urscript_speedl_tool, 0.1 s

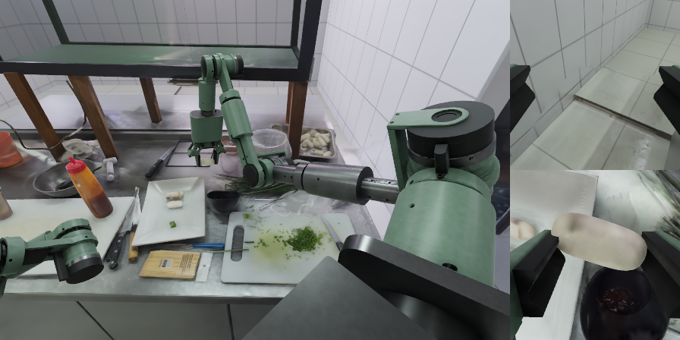R -172 492 703, -14 98 11, 93 10 35, 50. L -626 455 139, -83 25 -49, -51 0 86, 74. Base. Head -41 37. Camera 631, 0 60 80, 100 1 0

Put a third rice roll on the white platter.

speedl(in_tool([-0.230, -0.381, 0.189, 0.11, -0.47, -0.33]), a=5) # right
rq_move(96) # right
speedl(in_tool([0.000, 0.000, 0.000, 0.00, 0.00, 0.00]), a=5) # left
rq_move(0) # left
set_base([0.000, 0.000, 0.01])
set_head([0.00, 0.00])
